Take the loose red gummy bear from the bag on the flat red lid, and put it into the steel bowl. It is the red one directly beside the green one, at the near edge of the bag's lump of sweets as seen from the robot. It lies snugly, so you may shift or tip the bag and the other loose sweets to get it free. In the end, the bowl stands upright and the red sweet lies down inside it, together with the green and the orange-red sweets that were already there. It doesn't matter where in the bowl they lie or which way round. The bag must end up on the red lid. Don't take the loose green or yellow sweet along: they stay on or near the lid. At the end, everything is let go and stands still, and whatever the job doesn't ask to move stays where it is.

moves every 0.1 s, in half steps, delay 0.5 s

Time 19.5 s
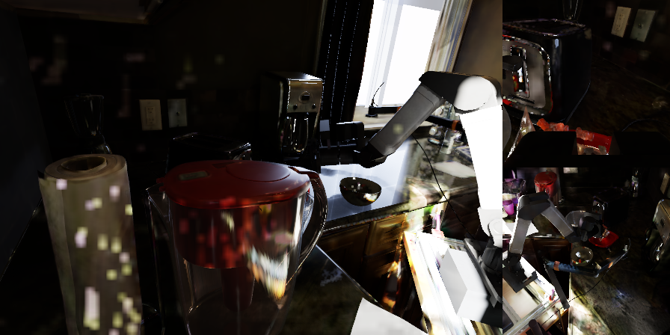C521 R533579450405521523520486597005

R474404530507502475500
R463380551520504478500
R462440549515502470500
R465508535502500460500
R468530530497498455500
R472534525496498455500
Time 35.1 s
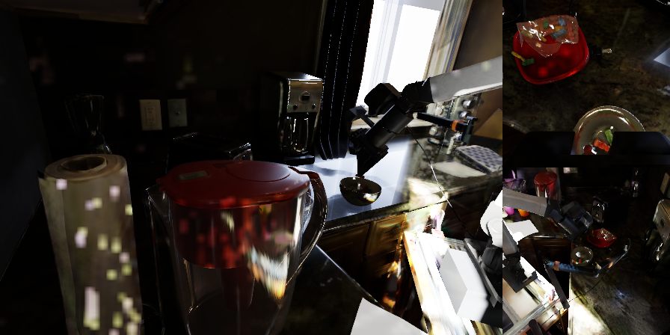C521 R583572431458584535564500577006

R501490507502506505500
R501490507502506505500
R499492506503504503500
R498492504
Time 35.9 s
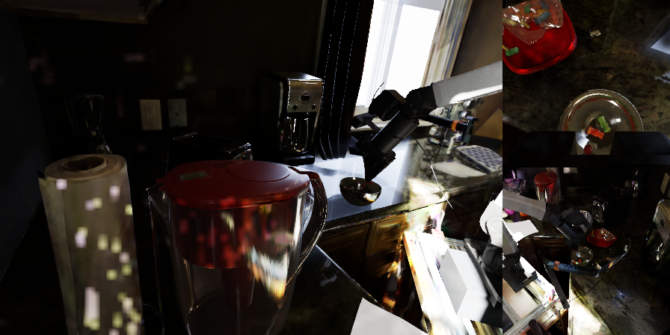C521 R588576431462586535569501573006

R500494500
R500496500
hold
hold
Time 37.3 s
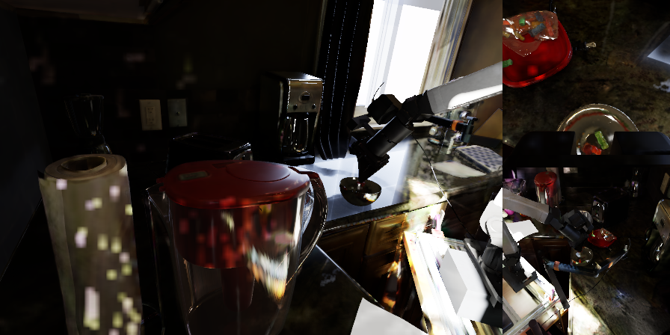C521 R585580435459583539569500572006

R503526499493500495500
R503522497495500496500
R503520499495498496500
R503520497495500496500
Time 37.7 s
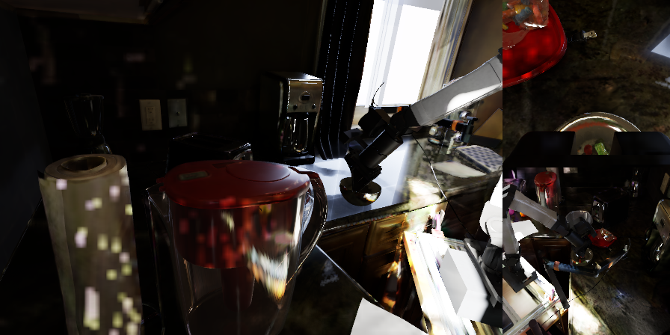C521 R584589438461584537569501572006

R503520497495500496500
R503516499
R501508498
hold
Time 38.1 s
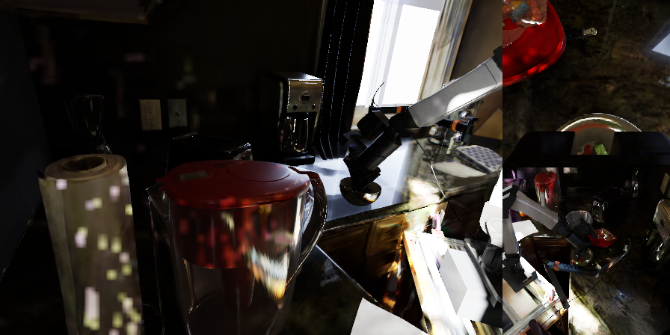C521 R584591438461584537569501572006

hold
hold
R500500500500498500514
R498500499500498500512
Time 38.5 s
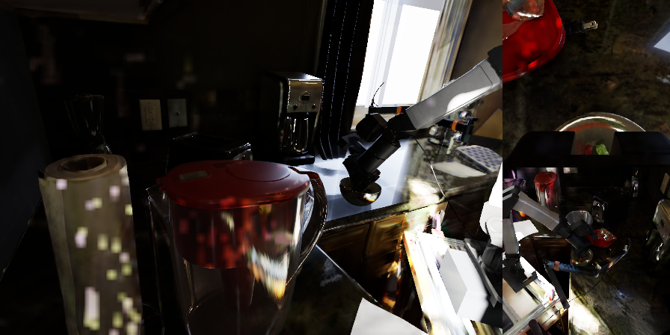C521 R584593438462586535569502572006

R498500499500498500506
hold
hold
hold
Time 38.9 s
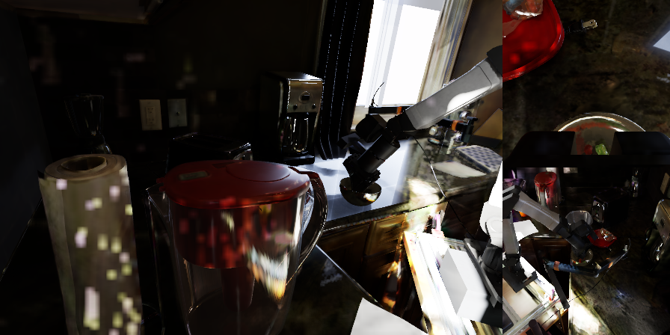C521 R584593438462586535570501572008

hold
hold
R498474506507500505500
R493446512515500511500
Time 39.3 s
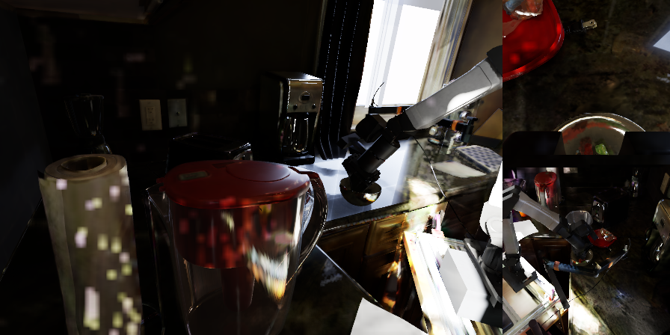C521 R584593438462586535570501572016

R498430506515500511500
R503416497515500511500
R508412486512500507500
R509408484512500507500
R509418484508500506500
R507428488505500504500
R500442500507500505500
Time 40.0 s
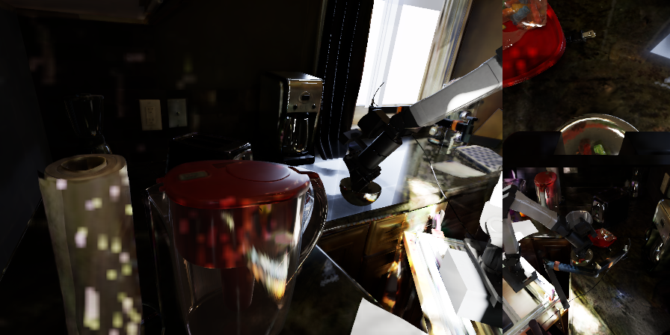C521 R584588438461584538569500572016

R493452510510500507500
R492456514510500507500
R492458514510500507500
R492458514510500507500
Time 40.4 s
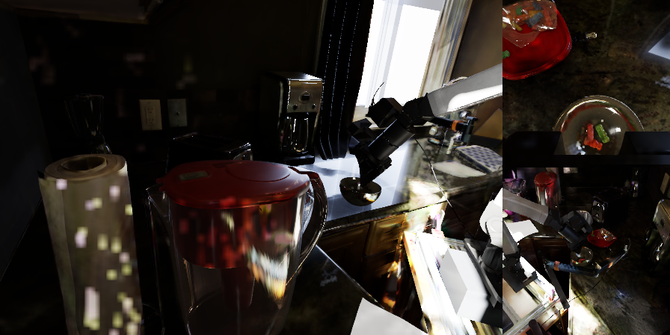C521 R588580433461584537569500572016

R492458514510500507500
R493464512510500507500
R497480507505500504500
R499496502
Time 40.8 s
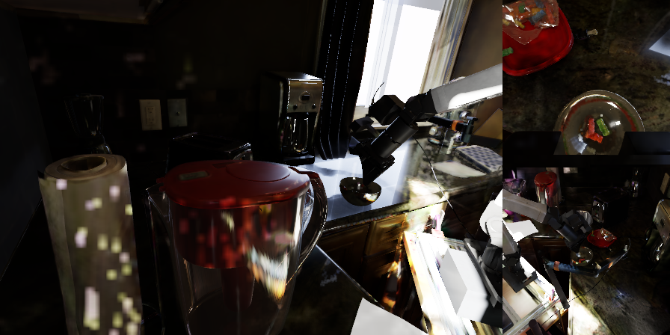C521 R588579431462585536569500572016

hold
hold
hold
hold
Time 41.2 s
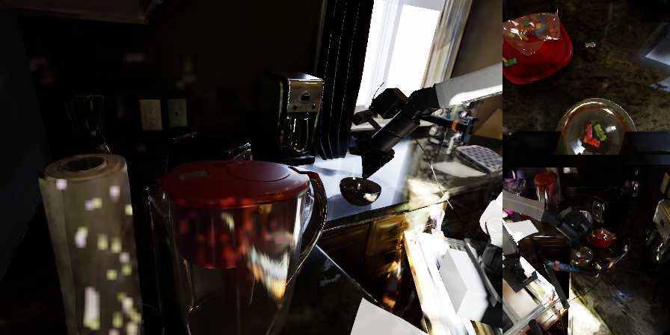C521 R587574433459582540569499572016

hold
hold
hold
hold
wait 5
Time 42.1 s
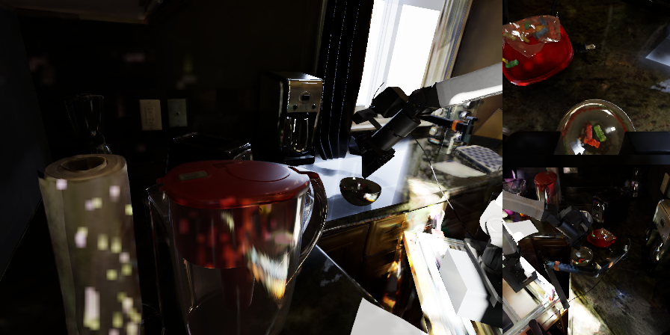C521 R587574433459582540569499572016

done
